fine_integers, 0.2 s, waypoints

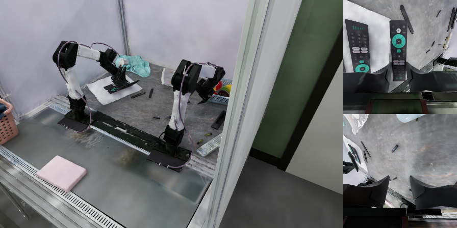R 360 -291 105, 31 48 -82, -12 -83 -54, 61. L 316 197 93, 34 -59 -73, -26 -81 53, 44. Camera -712 -644 902, 70 33 -64, 43 -90 0
35985,-29096,10459,-25555,2686,-3679,6120,31580,19732,9298,24644,-1905,5452,4362

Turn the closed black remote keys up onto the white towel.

34814,-33546,8449,-27207,2692,-2891,6226,31559,20964,9428,25741,-3273,6379,0
